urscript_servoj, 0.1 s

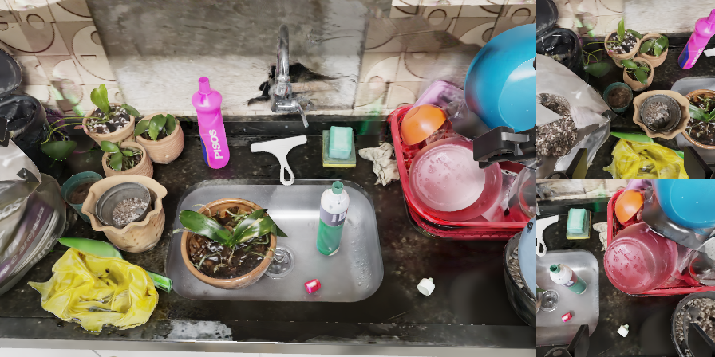R joints -72 -55 -116 -74 81 20, 385 -359 508, 45 -1 -90, -5 -100 -1, 88. L joints -45 -54 -110 -85 70 43, 379 367 558, 49 1 -87, -2 -100 -2, 88. Camera -2 -45 948, 63 4 -78, 3 -100 -3
servoj([-1.2491, -0.9606, -2.0302, -1.2842, 1.4178, 0.3421]) # right
rq_move(0) # right
servoj([-0.7869, -0.9362, -1.9114, -1.4797, 1.2225, 0.7442]) # left
rq_move(0) # left

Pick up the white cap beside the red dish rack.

servoj([-1.1873, -1.0818, -2.2253, -1.0967, 1.4172, 0.5728]) # right
